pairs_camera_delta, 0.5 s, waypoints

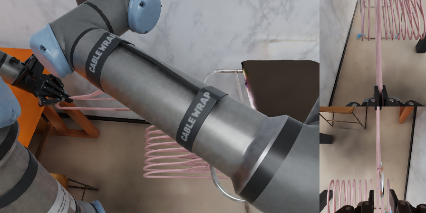R -134 -93 682, 0 54 84, 1 -84 54, 26. L -308 -25 793, 65 42 63, -2 84 -54, 7. Camera 761, 0 -54 -84

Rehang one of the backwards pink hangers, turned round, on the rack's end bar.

R: position x=+0 y=+2 z=+4 rotation rx=+0.0 ry=-0.1 rz=-0.1 grip=-26 | L: grip=-7
